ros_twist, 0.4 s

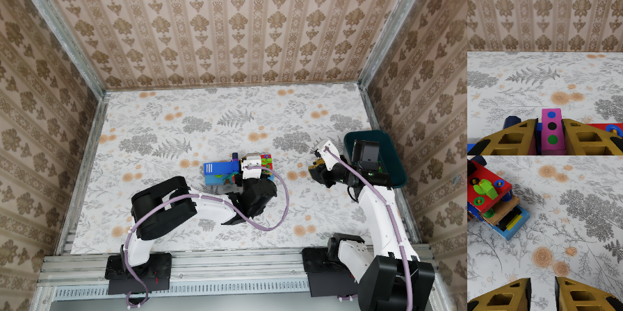R 260 -254 149, 57 48 -67, 65 -76 0, 19. L 305 -53 130, 99 1 -16, 1 -100 3, 17. Camera -138 -9 939, 49 1 -87, -3 -100 -2

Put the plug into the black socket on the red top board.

right_twist: {linear: {x: 0.000, y: 0.000, z: 0.000}, angular: {x: 0.00, y: 0.00, z: 0.00}}
right_gripper: {position: 0.019}
left_twist: {linear: {x: -0.006, y: 0.003, z: -0.048}, angular: {x: 0.14, y: 0.08, z: -0.04}}
left_gripper: {position: 0.011}
